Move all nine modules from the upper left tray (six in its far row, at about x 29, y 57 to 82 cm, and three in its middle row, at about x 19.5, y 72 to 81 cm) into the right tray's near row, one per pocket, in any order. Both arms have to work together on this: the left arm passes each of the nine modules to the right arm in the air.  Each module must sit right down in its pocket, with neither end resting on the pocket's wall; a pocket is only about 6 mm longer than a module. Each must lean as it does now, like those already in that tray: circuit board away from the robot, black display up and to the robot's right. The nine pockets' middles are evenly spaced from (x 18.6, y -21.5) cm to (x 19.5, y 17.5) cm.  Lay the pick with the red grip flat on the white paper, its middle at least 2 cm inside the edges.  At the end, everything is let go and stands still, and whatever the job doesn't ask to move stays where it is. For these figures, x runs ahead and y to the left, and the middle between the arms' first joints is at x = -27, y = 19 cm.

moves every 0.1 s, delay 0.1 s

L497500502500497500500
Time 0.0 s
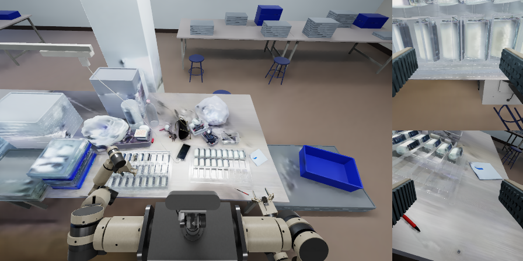C549 R612767353497534594595471514076e611731214 L389767372499600500600501500076e364730332

L493500503501493501500
L485500507502485502500e483490497
L479501510502479502500e478487496
L472500512502475503500
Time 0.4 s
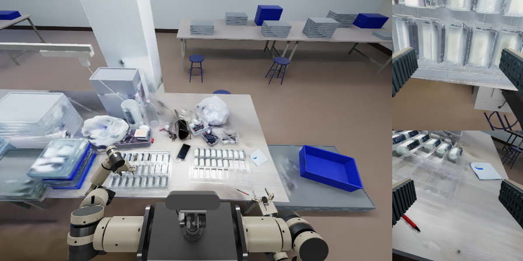C549 R612767353497534594595471514076e611731214 L386768374498600502599502513076e362729332

L471500514503471503500
L472500513504469503500
L472500513503469503500e490491499
L472501514503469503500e489488500
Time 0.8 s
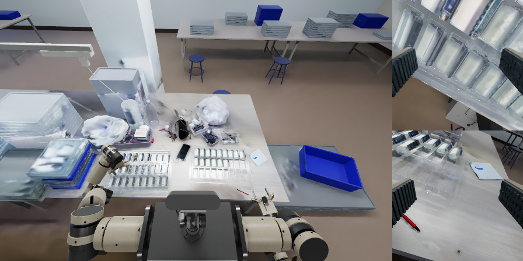C549 R612767353497534594595471514076e611731214 L372768380491600504580505559076e358727331

L470500513503469503500
L471500513503470503500
L472500514503470503500
L473500513503470503500
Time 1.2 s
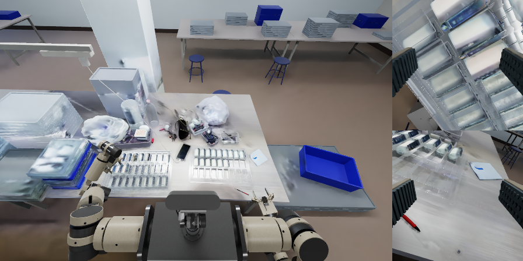C549 R612767353497534594595471514076e611731214 L359768386485599503543504590076e356723332

L473500513504471503500
L476507511503477502500
L479514508502482501500
L486516505501490501500
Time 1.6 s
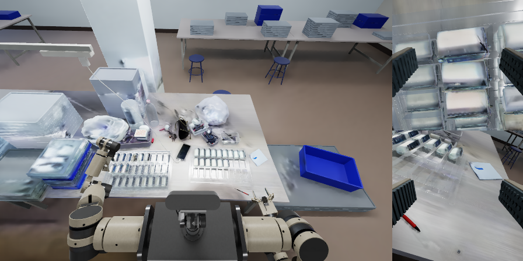C549 R612767353497534594595471514076e611731214 L347771391480598500504500600076e358721334

L493516502500496501500
L497509500
L499502499
hold
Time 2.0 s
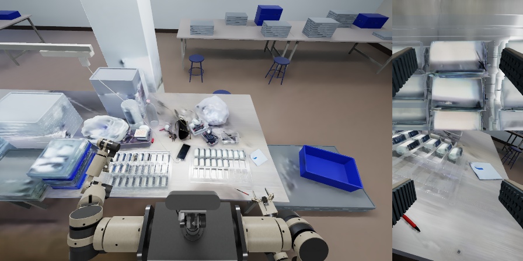C549 R612767353497534594595471514076e611731214 L344775392479598500497500600076e358722334

hold
hold
L498508500500500499500
L496515500500500498500
L496514499
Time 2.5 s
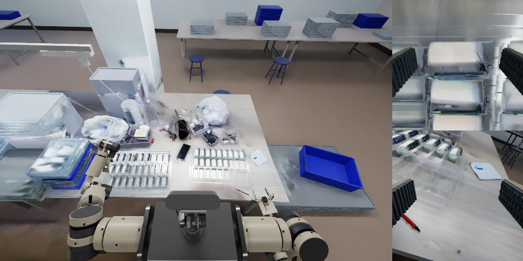C549 R612767353497534594595471514076e611731214 L344778392480598500497500600076e358723333

L497513499
L499507500500500500483
L500502500500500500483
L500500500500500500488
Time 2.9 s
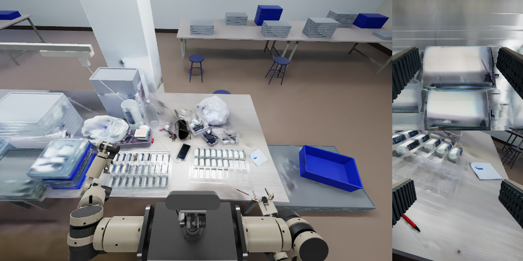C549 R612767353497534594595471514076e611731214 L343782392481598500497500600072e357724332

L500500500500500500492
L500500500500500500492
L500500500500500500492
R495500505499501502500 L500492500
R489499509497502504500 L501484500
R475497520495505508500 L506473500
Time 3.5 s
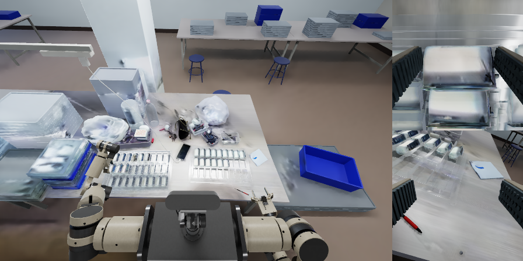C549 R610767355498536593595473513076e611735218 L343780392481598499497500600068e357723332

R464496530493508512500 L511463500
R454493537492509515500e493559575 L529475499501502500490
R449492541491509516500e468556592 L546490497502503500490
R445490540490510517500 L559498496502503500490
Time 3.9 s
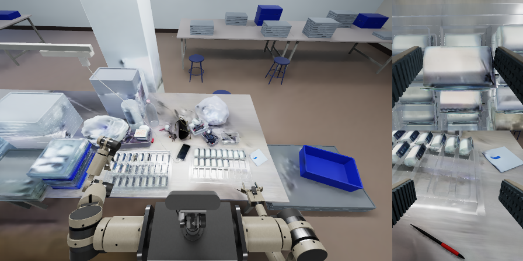C549 R595768367503549587600492501076e607752240 L352768391481598500499499600068e361721336

R443490537490512519500 L566500495502504500490
R441491532489513520500e437496576 L568501494503505499490
R440494527487513521500e449486573 L570501494503505499490
R442493522488513521500 L568500494502504500490e535506508
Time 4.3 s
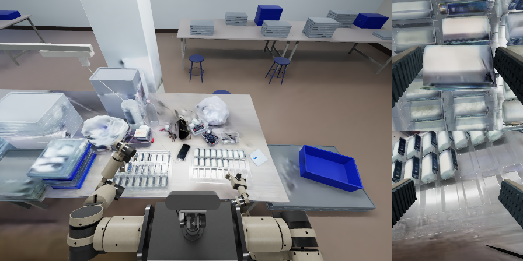C549 R569766381502566575596520480076e580758276 L381768389481598505505495600068e376728339

R443494515487514522500 L568500494502504500490e535502508
R447494510487514520500e502483565 L567500494502505500490
R449495505487514520500e503480556 L569500494502505500490
R451496502487514521500 L569500493502504500490
